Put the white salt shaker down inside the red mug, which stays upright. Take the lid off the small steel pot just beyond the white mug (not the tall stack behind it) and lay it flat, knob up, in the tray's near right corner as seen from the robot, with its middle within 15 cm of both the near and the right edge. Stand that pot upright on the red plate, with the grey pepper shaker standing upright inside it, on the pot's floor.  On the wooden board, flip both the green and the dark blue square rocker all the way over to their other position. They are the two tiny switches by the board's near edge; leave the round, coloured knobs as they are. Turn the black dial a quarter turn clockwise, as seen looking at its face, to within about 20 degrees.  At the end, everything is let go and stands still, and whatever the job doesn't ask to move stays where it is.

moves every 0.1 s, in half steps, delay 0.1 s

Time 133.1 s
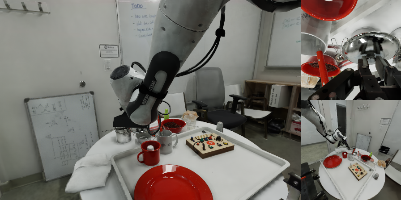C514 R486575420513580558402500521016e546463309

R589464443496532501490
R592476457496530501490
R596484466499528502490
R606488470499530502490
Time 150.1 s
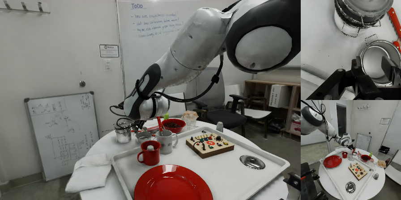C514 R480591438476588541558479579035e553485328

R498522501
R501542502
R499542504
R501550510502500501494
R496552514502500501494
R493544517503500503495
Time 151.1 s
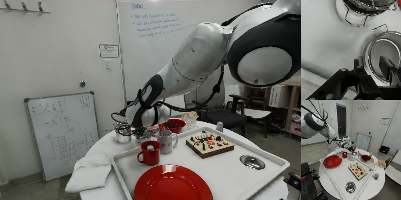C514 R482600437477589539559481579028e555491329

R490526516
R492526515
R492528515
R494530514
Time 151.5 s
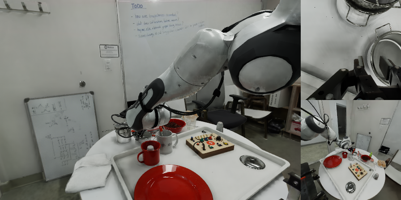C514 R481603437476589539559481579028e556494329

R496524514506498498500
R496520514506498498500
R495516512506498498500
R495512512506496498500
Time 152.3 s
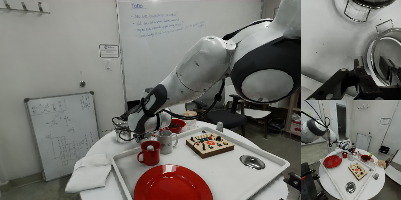C514 R483607438477589539558480579028e558499330

R480492504
R480486502
R484486501
R494490502
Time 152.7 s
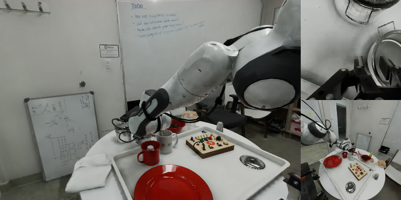C514 R481607439477588540557479579028e560502331

hold
R506502500
R506502498
R503502497
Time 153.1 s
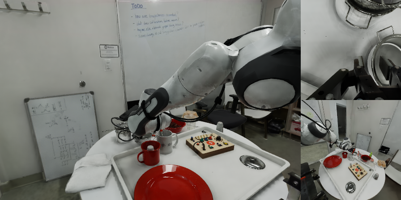C514 R480606439476588541557479579028e560502331

R503502497
R503502497
R503502497
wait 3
R497498497
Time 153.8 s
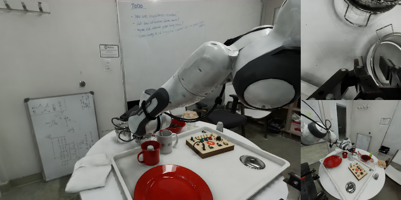C514 R481606439476588541558479579028e560502331

R497498497
R497498497
hold
hold
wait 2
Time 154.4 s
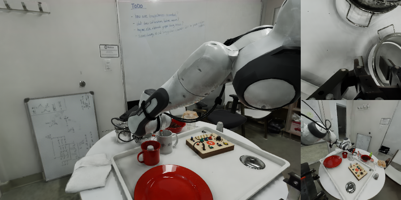C514 R480606439476588541557479579028e560502331

hold
R500498500500502500472
R500498500500502500472
R500498500500502500475
R502498499500502500484
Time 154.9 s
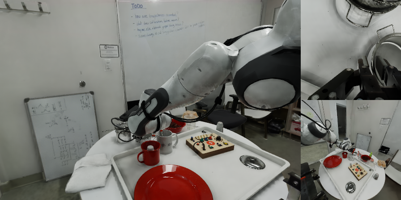C514 R480606439476588541557479579013e559502331

R502500499500500500491
R501500502500500500491
R501498502500500500491
hold
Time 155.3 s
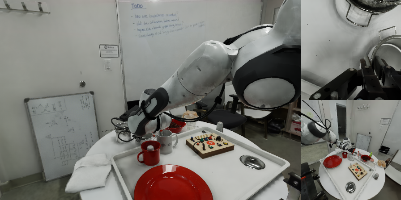C514 R481606439476588541558479579009e559501331

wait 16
R505474490500498500491
R511450480500496500491
R503418447501482502491
R493398410499468502491
R490386378496458499491
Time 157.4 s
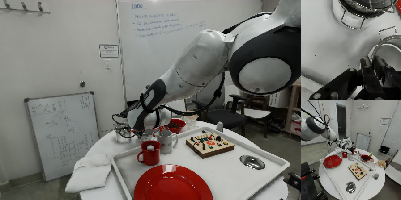C514 R481600439474587541555478581009e556492330

R493380356495454497491
R508414383494468495491
R519416383496466495491
R524412388499462496491
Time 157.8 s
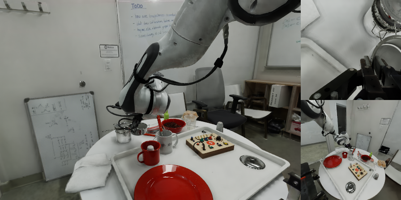C514 R475584423466588534538480590009e554467327

R532418392501460498491
R540424398500460500491
R546434411500464500491
R554452425502460499491
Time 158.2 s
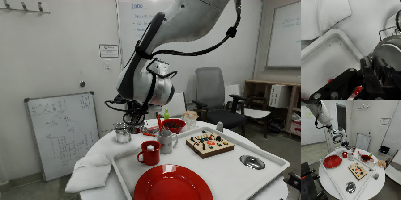C514 R476574407461588525518480596009e558450326

R557466434502456501491
R563482441502452501491
R569492445504450501491
R574502448504450501491
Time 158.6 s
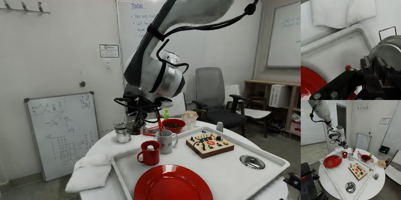C514 R480570395456588515497482598009e567439330

R576508447504450501491
R576512447504448501491
R576516447504448501491
R573516446504448501491
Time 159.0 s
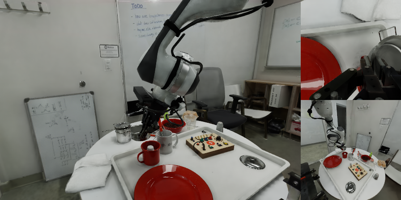C514 R489572385453588503471481594009e579435338

R572516447502448501491
R572516447502448501491
R570514449502448501491
R570514449502448501491
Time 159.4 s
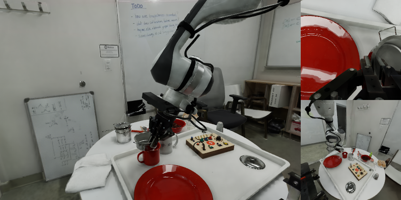C514 R499576373454588488443481579009e588434343

R570514449502448501491
R568512450501448502491
R567512452501450502491
R568512454503450503491
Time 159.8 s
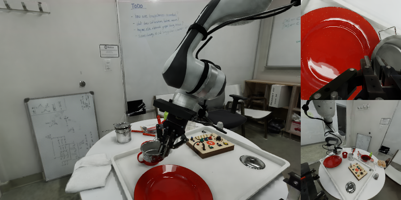C514 R508579363459588477424481562009e593433344

R566512455503450503491
R564516455503450503491e511490496
R561518458503450503491e505492496
R552536472502458501491
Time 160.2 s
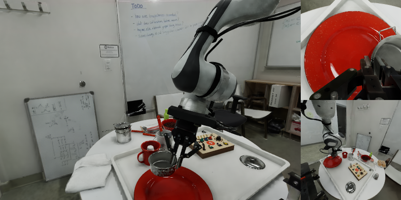C514 R518583351467587464409480536009e595432345

R547552483504468501491
R530568501504482501491
R514576510504490501491
R502578520
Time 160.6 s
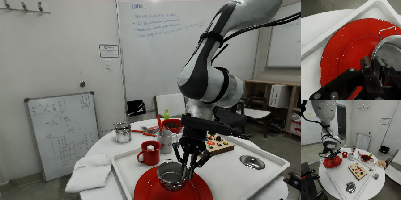C514 R525587345473587459404480521009e595433346

R492570530
R490562535505502503491
R488556537507504502491
R491550538507504502491
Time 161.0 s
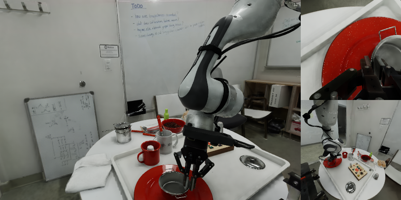C514 R526595343474587457404480518009e594439349

R492542536506504500491
R492540536506504500491
R492540536506504500491
R494542535506502500491
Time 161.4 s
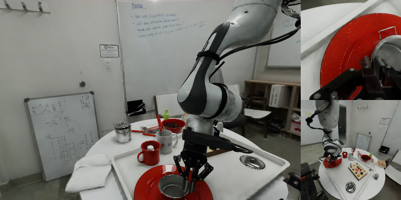C514 R526598343474587457404480519009e593442350

R494544535506502500491
R495538533507502502491
R495532533507504502491
R495528533509504501491
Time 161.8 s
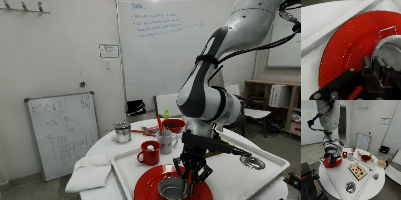C514 R525601344474586457404480518009e592444351

R496524535506504500491
R495522533506504500491
R495522533506504500491
R496520528506502500491
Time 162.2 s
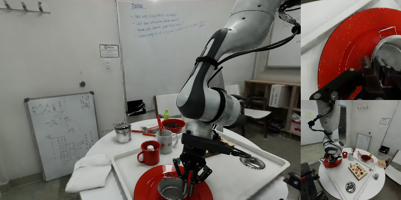C514 R525602345474587458404480519009e592445352

R497516518
R498510507
R499504502
hold
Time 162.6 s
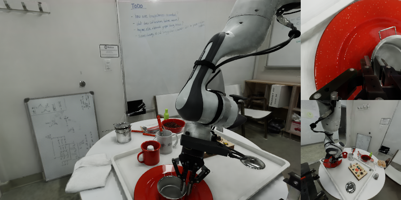C514 R525604348473588460404479519009e591447352

hold
hold
hold
R502500499500502500527
R502500499500502500527
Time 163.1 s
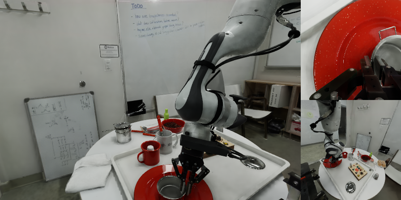C514 R525604348473588461404479519010e591447352

R502500499500502500526
R501498498498500501517
R499496498498500501508
R498494499
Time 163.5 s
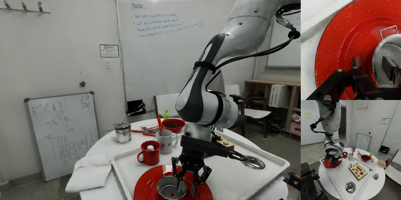C514 R525605348473588461404479519036e591448352

R498494499
R498494499
R498494499
R498494499
R498494499
R499494498
R499474496
R497454497
R499434498
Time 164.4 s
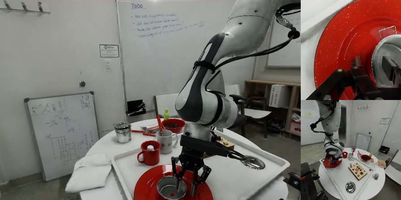C514 R525605348473588460404479519036e591448352

R503418497
R515390500
R523368501
R544384522507494496495
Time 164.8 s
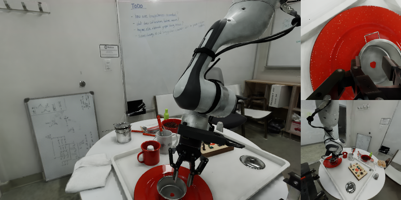C514 R522594349472587460404477518036e593439348

R563410541512484492495
R567442542514482491500
R575472552516476491495
R579492560519472492495
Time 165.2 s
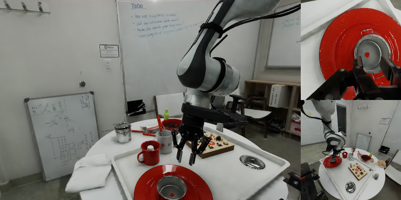C514 R527580355475589462403477511031e597428342

R582502569520468492500
R564504552515476493500
R558504553515476493495
R559502562517472495495
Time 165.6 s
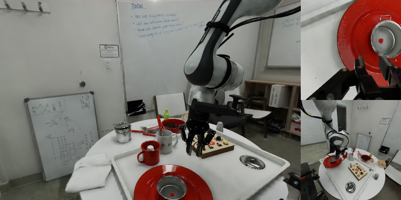C514 R536580364481593467402479497026e598425341

R565502574519468494500
R553500557515476493500
R554500559515476493495
R555500563517472493495
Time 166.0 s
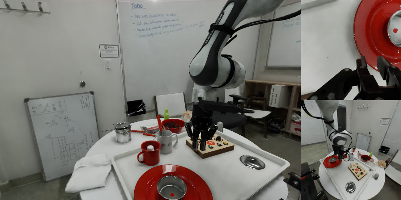C514 R544581373486595472403481484020e600425341

R562502573519468494500
R551502558515476493500
R552502559515476495495
R555504565517472495495
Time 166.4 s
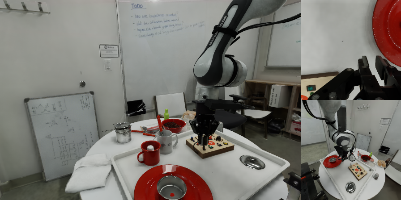C514 R551581382490597478405484472015e601425341

R563504575519468494500
R550504560517476495500
R549506564518476497495
R550508568520472496495
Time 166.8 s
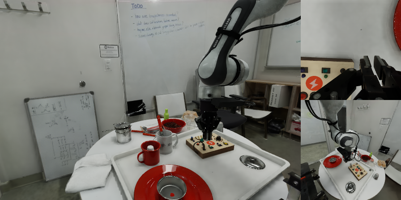C514 R558580391495598483409488459010e602425342

R558508579522468495500
R547510563516476497500
R547520563518474497495
R548532569520470498495
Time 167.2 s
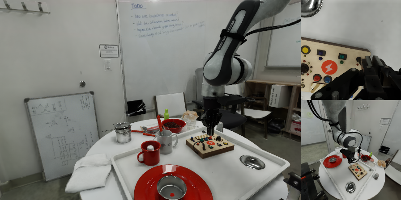C514 R566580400498600491415494448005e603426343

R544536562518472499500
R533558546512480498500
R518572532508488500500
R510580524506492500500
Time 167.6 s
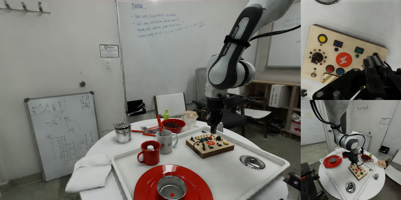C514 R572583407500600497421498439000e604428345

R504570520504494501500
R501562518504494501500
R501554516506494500500
R500546515506494500500
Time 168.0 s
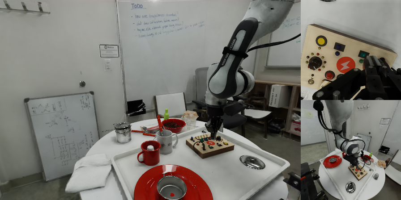C514 R572591408500600497421498439000e603434349

R502542512506494498500
R501534510504494499500
R499532511506494498500
R499532511506496498500
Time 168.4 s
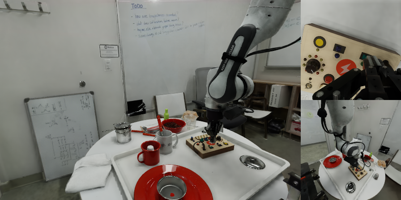C514 R572595408499600497421498438000e603438351

R501534510506496498500
R500536508506496498500
R500530508504496499500
R500526508504496499500
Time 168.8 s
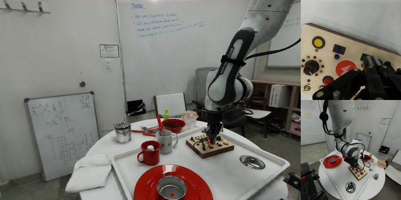C514 R572597408500600497421498438000e602439352

R500520508506496500500
R500516508506496500500
R502516508506496498500
R504516505504496499500
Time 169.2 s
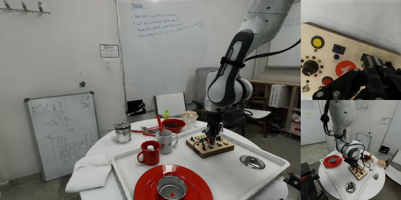C514 R572598409499600498422498438000e602440353

R501514504
R499510504
R499506502
hold
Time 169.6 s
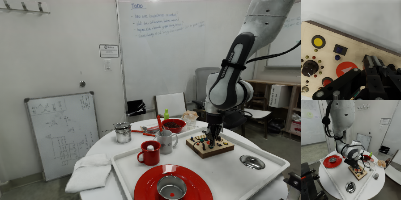C514 R573600409500600499423499436000e602442353

hold
hold
hold
hold
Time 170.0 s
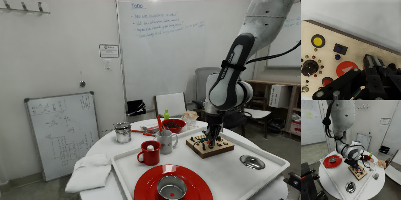C514 R572600410500600499423499437000e602442353

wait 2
R502504499
R502510499
R502514499
R502520499
R500524500
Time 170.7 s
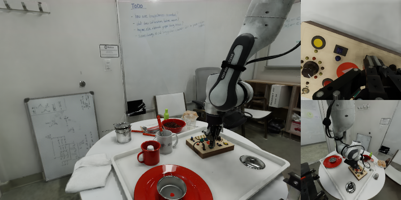C514 R573601409500600499422500437000e601443354

R499526502
R500500500
R500500500
hold
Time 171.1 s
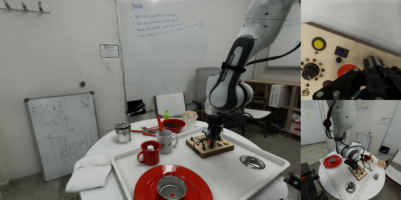C514 R573602409500600499422500437000e601443354

hold
R507478502
R514458506
R535458512
R550464512
R559476507
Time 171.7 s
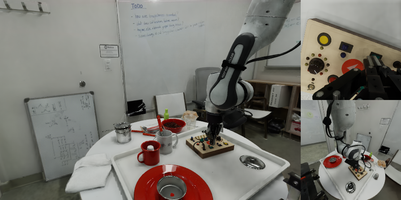C514 R575599412500600501422501438000e602442353

R556486500
R547492496496496499500
R536494493496494501500
R527496492496494501500
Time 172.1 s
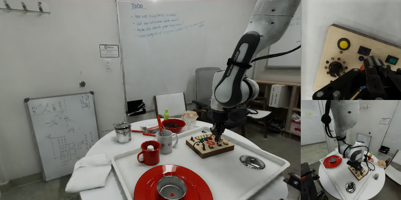C514 R581598415500600501421501439000e606441354

R520496490496494501500
R514500490496494501500
R512506490496494501500
R510512491496494501500
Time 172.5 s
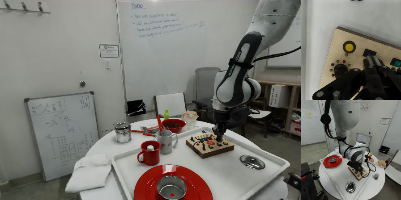C514 R584598415501600501421501439000e608441354

R510514491496494501500
R508512491496494501500
R507508496498494501500
R506506498499494502500
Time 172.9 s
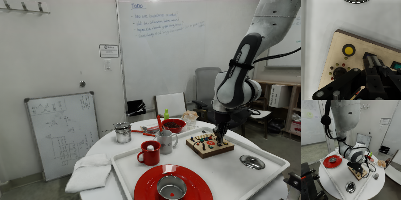C514 R585600414501600501421501439000e608442354

R506504498
R506504498
R504504499
hold
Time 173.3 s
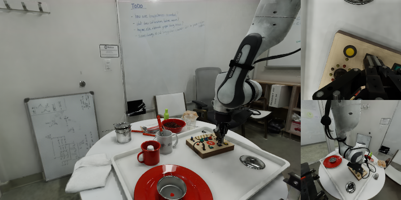C514 R586600414501600500422501437000e608442355

R496500499
R493500498
R493498498
R496500499
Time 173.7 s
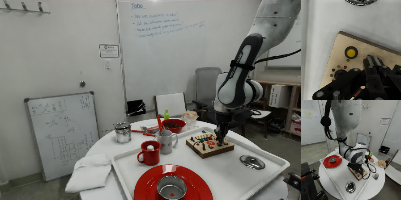C514 R586600414500600500423500436000e609442355

hold
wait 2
R500506500
R500512500
R500512500
